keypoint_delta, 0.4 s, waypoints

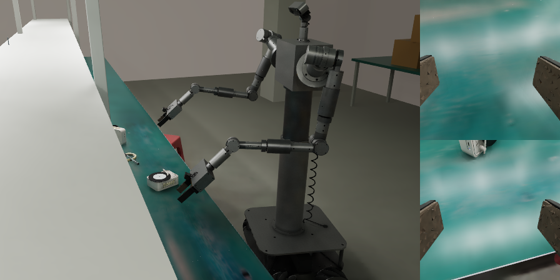R -305 717 2285, -73 67 -9, -12 0 99, 78. L -120 766 1445, -72 68 -10, -12 2 99, 78. Base. Camera 835, 0 34 94, 100 0 0

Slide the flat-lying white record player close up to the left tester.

B519505484
